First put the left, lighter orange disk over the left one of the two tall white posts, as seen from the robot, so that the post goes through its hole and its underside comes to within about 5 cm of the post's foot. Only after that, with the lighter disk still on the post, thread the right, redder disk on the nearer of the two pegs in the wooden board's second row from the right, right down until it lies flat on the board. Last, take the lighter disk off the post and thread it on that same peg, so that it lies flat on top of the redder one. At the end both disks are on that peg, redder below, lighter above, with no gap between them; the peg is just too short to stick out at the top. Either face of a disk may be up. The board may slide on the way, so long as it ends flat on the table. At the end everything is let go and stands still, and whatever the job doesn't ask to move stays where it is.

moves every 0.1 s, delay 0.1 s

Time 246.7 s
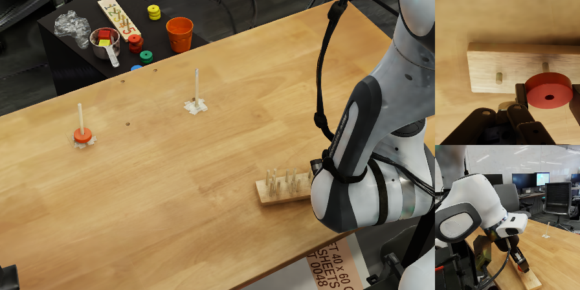C550 R559741436491591541402501478036e573589375

R499506499
R499506500
R499505501
R499505501
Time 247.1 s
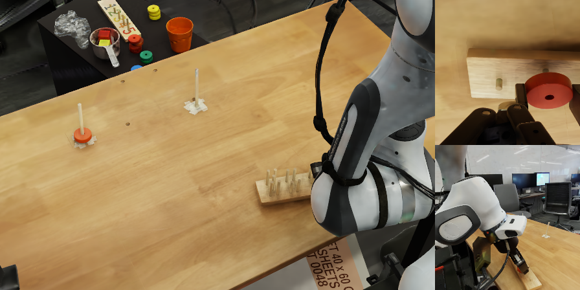C550 R559742435491591541403501478036e573590376

R499504501
R499504500
R499504501
R499503501
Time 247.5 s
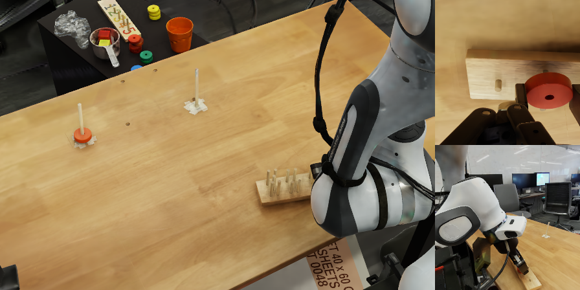C550 R559743435491591541403501478036e572591377

R499502502
R500501502
hold
hold
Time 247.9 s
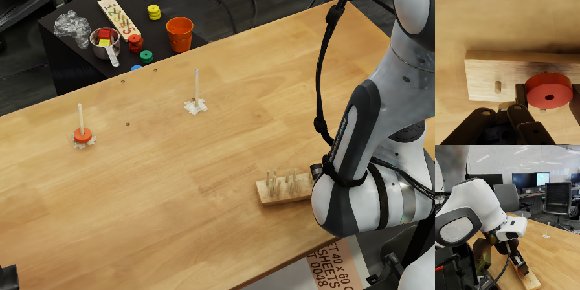C550 R559743435491591540403500477036e573591378

hold
hold
hold
hold
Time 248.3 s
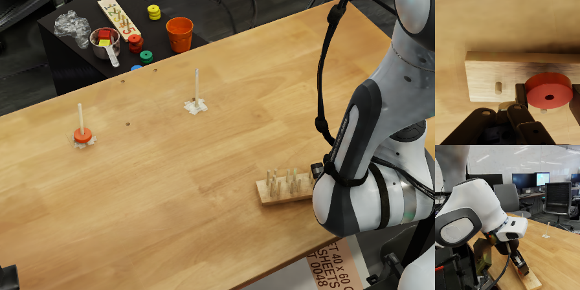C550 R559743436491591541402500478036e573591378

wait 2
R498502500
R498504500
R499506500
R499508500
R499509500
R499509500
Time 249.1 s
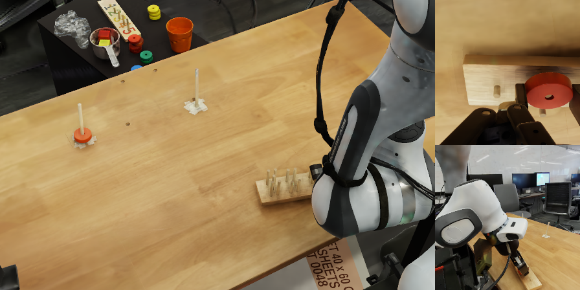C550 R559745435491591540402500478036e573592379

R500507501
R500505501
R500503501501501500514
R500501501501501500508
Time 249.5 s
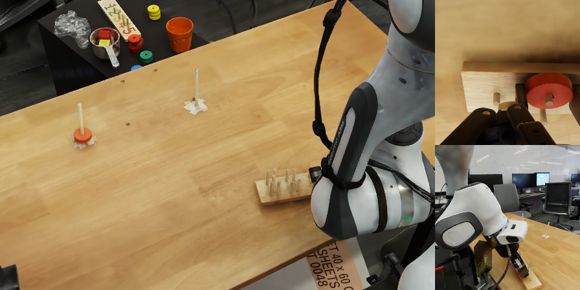C550 R559746435491591540402500478036e572594381

R500501500501500500508
hold
hold
hold
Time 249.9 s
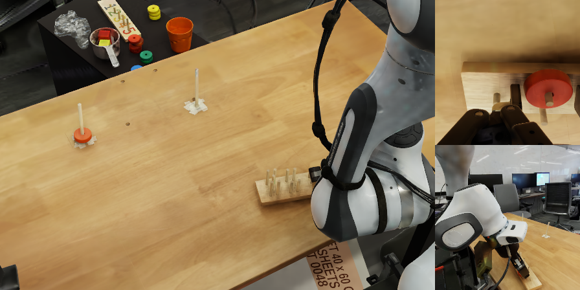C550 R559747436490591541402499478044e572594381

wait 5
R500495500
R500491500
R500480499
R501469498
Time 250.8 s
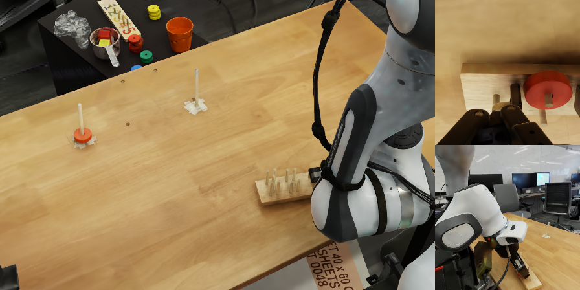C550 R558746436490591541402499478044e572594381

R499456495499498501500
R497447489499497501500
R485447487498495502500
R476451487498495503500
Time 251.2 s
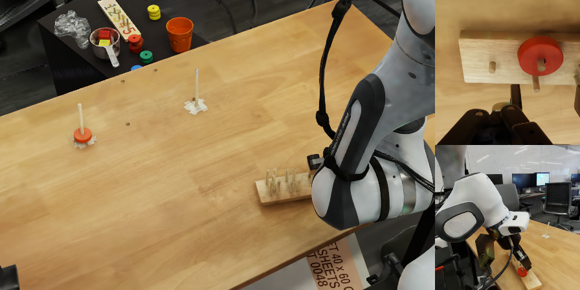C550 R556738438488590542403499476044e574588373

R466463490498495503512
R462475493498496502512
R460484496498496502509
R456490499498496502500
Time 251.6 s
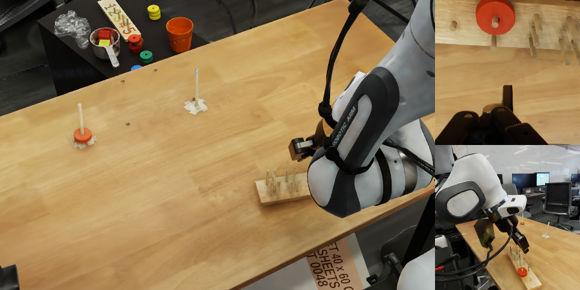C550 R546728438483589541405495470056e575582361

R454492504498497502500
R453494507498497502500
R464497505497498501500
R464499506497498501500
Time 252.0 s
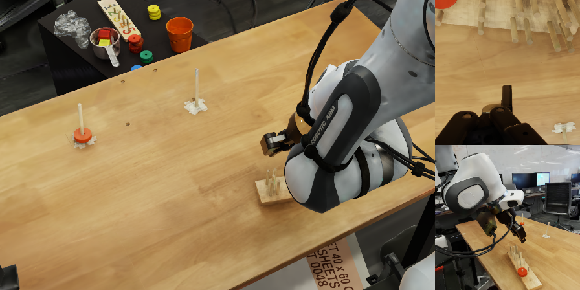C550 R532725439478589541406493466056e573582360

R463501507497498502500
R457501508497498502500
R465502506497498502500
R463503506497498501500
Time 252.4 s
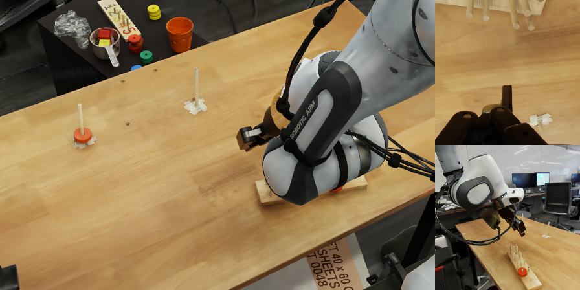C550 R521723441475588539408491462056e570583361

R461503507498498501500
R456503508498497501500
R465503507498497501500
R466504509498497500500
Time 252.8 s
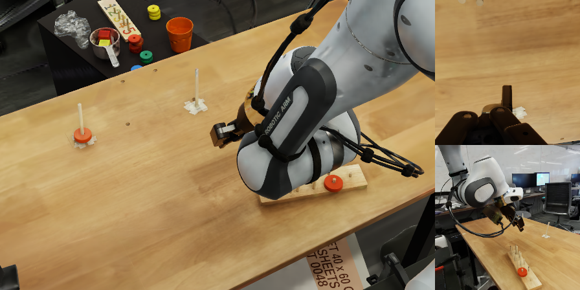C550 R508723442471588538409488459056e566584363

R465504511498497500500
R458503511499496499500
R466503509499497499500
R465504509499496499500
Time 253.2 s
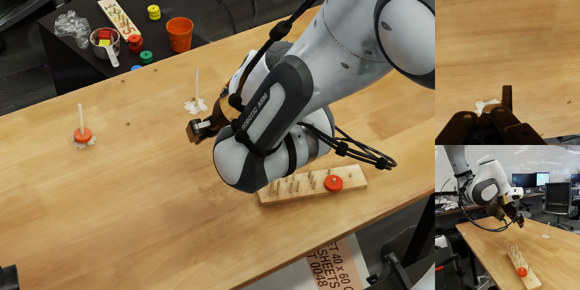C550 R497723444468587537411486456056e562587366

R464504510500496498500
R461504513500495498500
R469504511500496498500
R466505511501496498500
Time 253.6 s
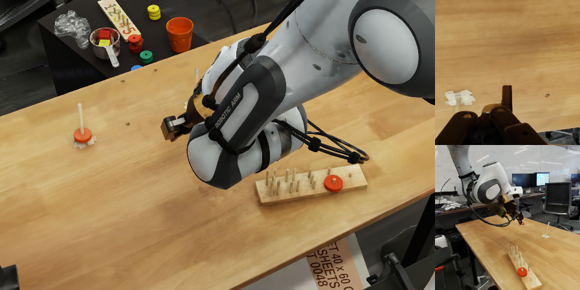C550 R486722446466587537413486453056e556589367

R465505513501496497500
R459505514501495497500
R467505511501496497500
R465505512501496498500
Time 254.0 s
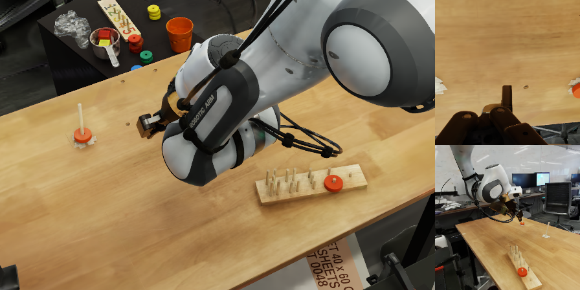C550 R474722448465586537415487449056e550593368

R465506513501496497500
R459507514501495497500
R468506512501496497500
R465508513501496498500
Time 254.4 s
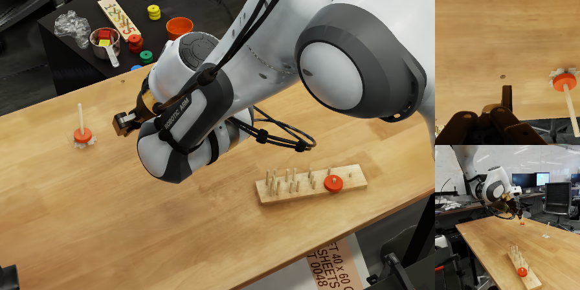C550 R463723450463586537417488445056e544596368

R464511515501496498500
R459512516501496497500
R458519519501496497500
R458525522502496497500
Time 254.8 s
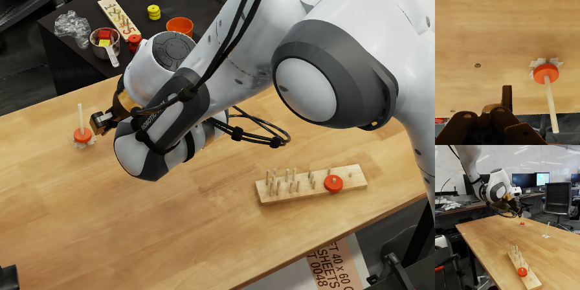C550 R452724453462585536420489442056e538602370

R466525521501497498500
R471530524501497497500
R474533525501498497500
R476534525501498497500
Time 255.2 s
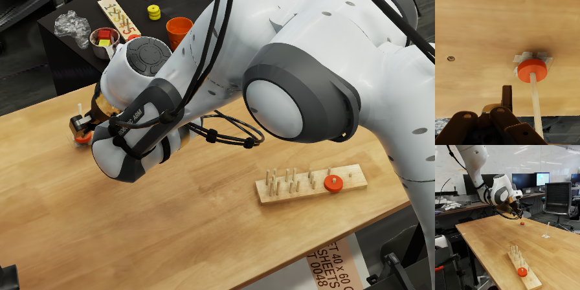C550 R442730457461585536421489440056e531611373

R478534525501498498500
R484526520501498498500
R487523519
R489520518
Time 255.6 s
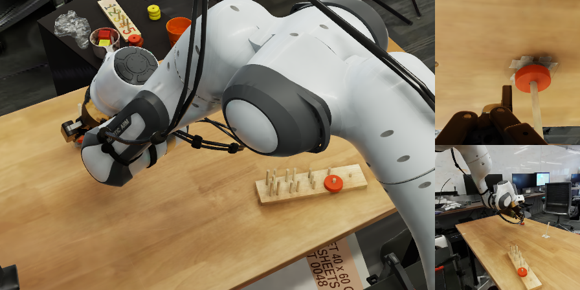C550 R436739461461585536421489439056e527620377

R491518517500499497500
R494514514500499497500
R495513513500499497500
R497511512
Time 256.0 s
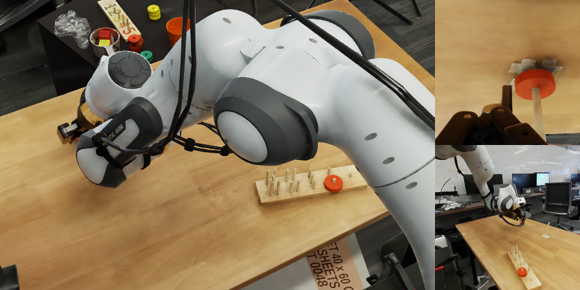C550 R433743464461585536421489439056e525626379

R498510511
R498511510
R499511510
R500509509
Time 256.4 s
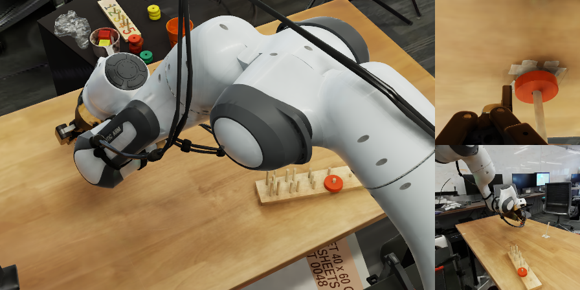C550 R431745466461585536422489439056e524629380

R500509509
R500509509
R501507508
R502506507
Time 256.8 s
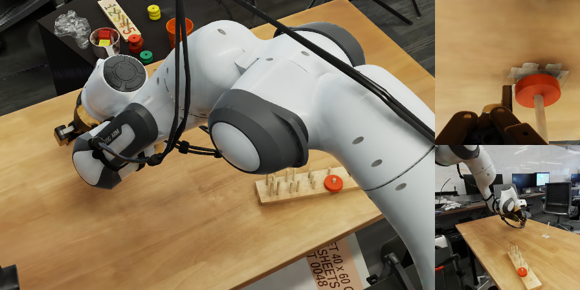C550 R430747466461585536422489439056e523632380

R503505506
R503504506
R504503506
R503502505
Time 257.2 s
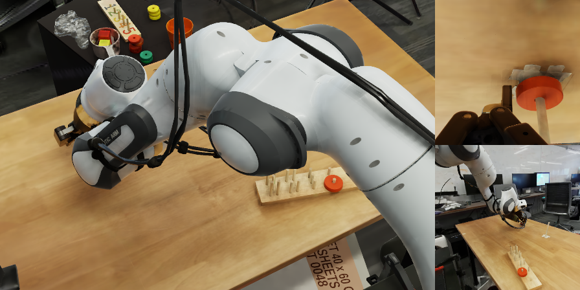C550 R430748467461585536421490439056e523633380

R502501503
hold
hold
hold
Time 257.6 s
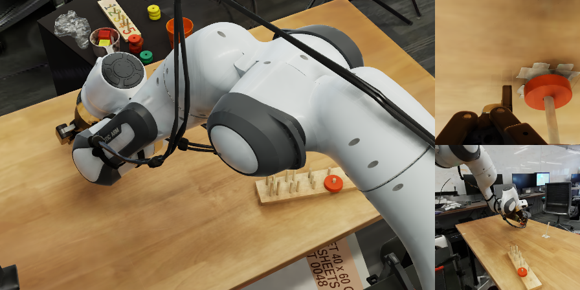C550 R431748468462585536421491439056e523633381

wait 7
R500499500
hold
R501498500
R500498500
R501498500
R501497500
R501497500
R501497500
R501497500500500500460
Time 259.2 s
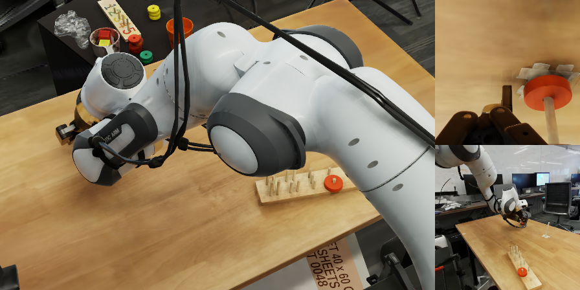C550 R431748468462585536422491438056e523633381

R501498499500500500460
R501498499500500500460
R501498499500500500460
R501499499500500500464
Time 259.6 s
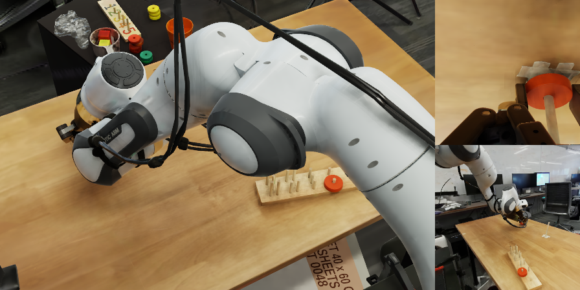C550 R431748469462585536422491438036e523633381

R501499499500500500464
R501500499500500500464
R501500499
R501500499
R501500499
R501500499
R501500499
R501500499
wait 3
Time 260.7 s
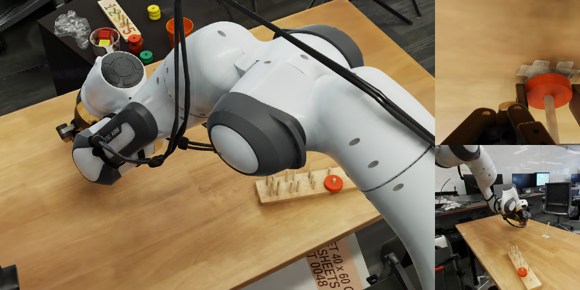C550 R431748468462585536422491438036e523633381

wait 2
R500499499
hold
R500498500
R500497500
R500497500
R500496500
R500496500
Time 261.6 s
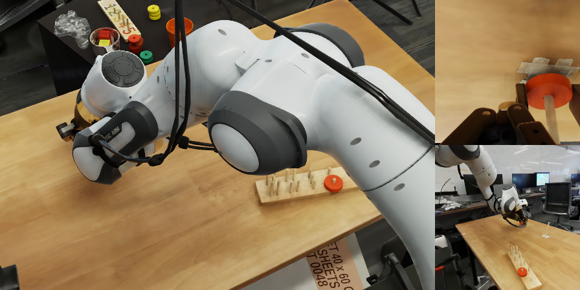C550 R431747468462585536422491438036e523632380

R500496500
R501495500
R501495500
R501495500
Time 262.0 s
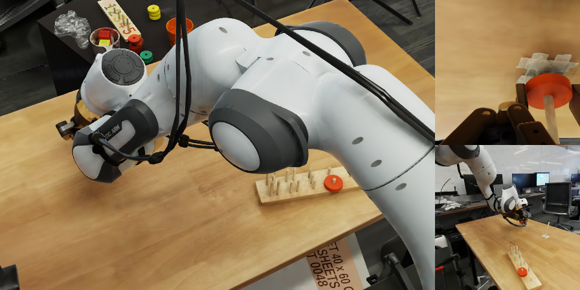C550 R431746468462585536422491438036e524631380

R501495500
R501495500
R501495500
R501495500
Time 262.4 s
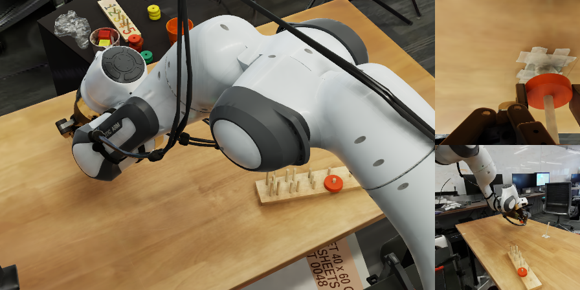C550 R431744469462585536422491438036e524630380

R501495500
R501495500
R501495500
R501495500
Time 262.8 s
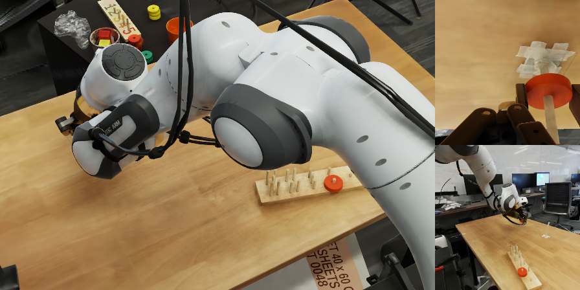C550 R431743469462585537422491438036e524629380

R501495500
R501495500
R501495500
R501495500
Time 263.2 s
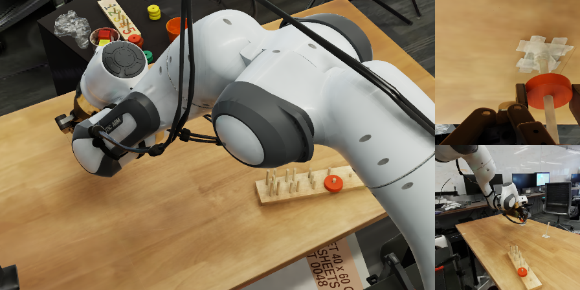C550 R431741469461585537422491438036e525628379

R501495500
R501495500
R501495500
R501495500
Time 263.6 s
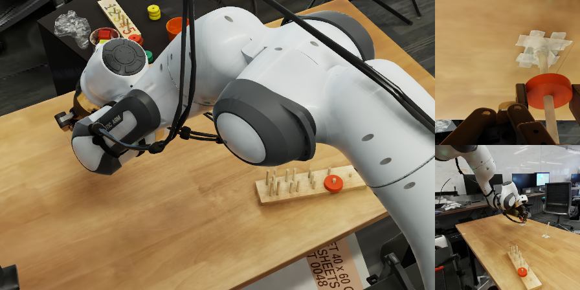C550 R431739469461584537422491438036e525627379

R501495500
R501495500
R501495500
R501494500
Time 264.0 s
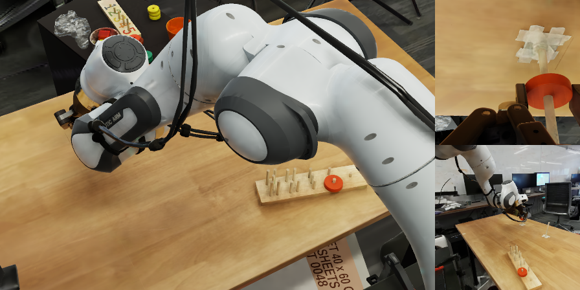C550 R431738469461584537422491438036e525626379

R501494500
R501494500
R501494500
R501495500
